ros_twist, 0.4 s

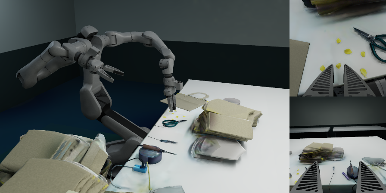R 352 -334 385, 93 0 -38, -1 -100 -3, 119. L 561 135 37, 17 -3 -98, -22 -98 0, 31. Camera 997 -1668 808, -32 88 -34, 94 34 0

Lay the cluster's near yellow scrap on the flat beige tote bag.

right_twist: {linear: {x: 0.000, y: 0.000, z: 0.000}, angular: {x: 0.00, y: 0.00, z: 0.00}}
right_gripper: {position: 0.119}
left_twist: {linear: {x: 0.007, y: 0.002, z: -0.006}, angular: {x: 0.00, y: 0.00, z: 0.00}}
left_gripper: {position: 0.033}
